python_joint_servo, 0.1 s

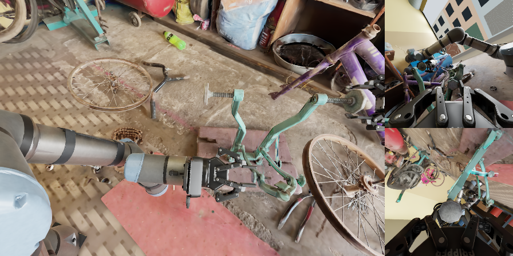R joints -87 -129 -51 -183 169 -36, 594 -289 405, -25 97 1, -80 -20 -56, 78. L joints -115 -116 -126 61 39 29, 352 -85 303, 25 -97 -1, -85 -22 -48, 43. Camera 152 4 751, 54 19 -82, 33 -94 -1
right.servo_j([-1.518, -2.245, -0.888, -3.186, 2.942, -0.636])
right.gripper.move(0.078)
left.servo_j([-2.001, -2.026, -2.196, 1.069, 0.684, 0.504])
left.gripper.move(0.043)

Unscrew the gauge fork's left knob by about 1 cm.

right.servo_j([-1.514, -2.250, -0.877, -3.190, 2.939, -0.635])
left.servo_j([-1.999, -2.021, -2.211, 1.079, 0.689, 0.504])
left.gripper.move(0.042)
